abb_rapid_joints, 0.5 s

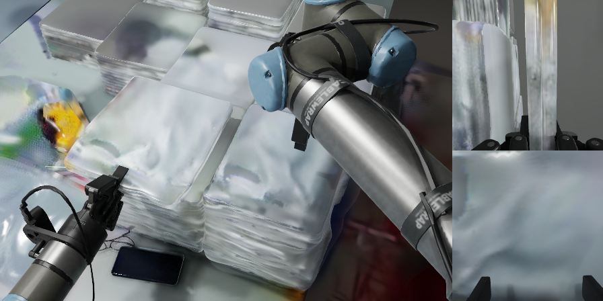R joints -131 -81 -101 -89 90 -39, 230 -623 310, 0 0 -100, -3 -100 0, 87. L joints -116 -145 -74 37 24 -88, 530 -420 273, 0 -100 0, 0 0 100, 21. Camera 151 0 971, 24 -60 -76, -93 -37 0
T_ROB_R: MoveAbsJ [-130.7,-80.8,-101.5,-89.5,89.9,-39.1], vmax, fine, tool0;
T_ROB_R: g_MoveTo 86.8;
T_ROB_L: MoveAbsJ [-115.7,-144.8,-74.2,37.0,24.2,-88.3], vmax, fine, tool0;
T_ROB_L: g_MoveTo 20.7;

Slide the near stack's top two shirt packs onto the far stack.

T_ROB_R: MoveAbsJ [-138.8,-70.6,-110.6,-90.5,89.6,-46.5], vmax, fine, tool0;
T_ROB_R: g_MoveTo 87.4;
T_ROB_L: MoveAbsJ [-114.0,-148.7,-65.0,31.7,23.4,-88.3], vmax, fine, tool0;
T_ROB_L: g_MoveTo 0.4;
